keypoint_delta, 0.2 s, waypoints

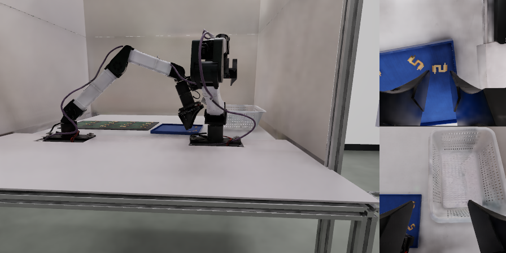R 149 -11 1114, 14 43 89, 99 0 -15, 94. L 0 189 1029, 37 92 -14, -32 -2 -95, 36. Camera 226, 0 18 98, 100 0 0

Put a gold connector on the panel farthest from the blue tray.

R500500500505500499496500500 L500509500503500505500499496
